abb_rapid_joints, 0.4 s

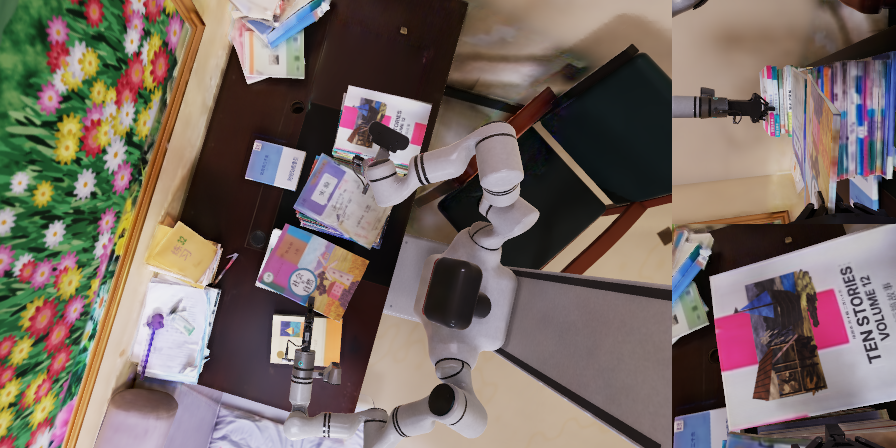R joints -45 -43 -38 -96 -42 -64 314, 324 -291 316, 11 -29 -95, -98 15 -16, 0. L joints -28 -92 80 50 58 94 7, 372 116 291, 15 -98 -10, 4 11 -99, 6. Camera 348 -42 1369, 1 -6 -100, -97 -26 0
T_ROB_R: MoveAbsJ [-45.3,-42.9,-37.6,-95.7,-42.2,-64.2,313.8], vmax, fine, tool0;
T_ROB_R: g_MoveTo 0.0;
T_ROB_L: MoveAbsJ [-27.9,-91.7,80.1,50.0,57.6,94.1,7.0], vmax, fine, tool0;
T_ROB_L: g_MoveTo 6.0;

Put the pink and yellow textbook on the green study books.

T_ROB_L: MoveAbsJ [-12.6,-100.1,80.9,57.2,64.0,81.7,15.5], vmax, fine, tool0;
T_ROB_L: g_MoveTo 0.0;
